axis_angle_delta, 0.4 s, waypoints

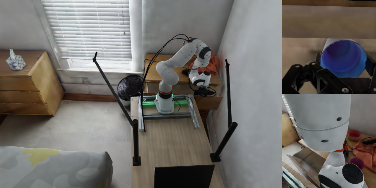R 195 -427 -157, 3 -2 -100, 11 99 -1, 75. Camera -1206 252 1310, 71 -2 -71, -3 -100 0

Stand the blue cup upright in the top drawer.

position: 0.3 -0.1 -0.2; rotation: 0.16 -0.98 -0.06 0.9; gripper: 3.5
